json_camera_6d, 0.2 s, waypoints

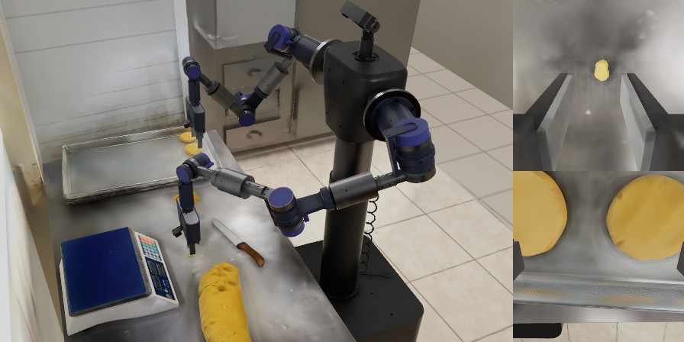R -253 -132 2315, -2 83 56, -36 -53 77, 90. L -223 263 1865, 0 83 56, -33 -53 78, 27. Camera 1310, 0 -83 -56
{"right": {"position": [-0.253, -0.132, 2.315], "rotation": [-0.933, 0.187, -0.307, -0.359, -0.530, 0.769], "gripper": 0.090}, "left": {"position": [-0.223, 0.263, 1.865], "rotation": [-0.943, 0.188, -0.276, -0.334, -0.527, 0.781], "gripper": 0.027}}

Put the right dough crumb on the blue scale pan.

{"right": {"position": [-0.253, -0.132, 2.315], "rotation": [-0.933, 0.187, -0.306, -0.358, -0.529, 0.769], "gripper": 0.089}, "left": {"position": [-0.225, 0.270, 1.873], "rotation": [-0.937, 0.196, -0.289, -0.350, -0.525, 0.776], "gripper": 0.027}}
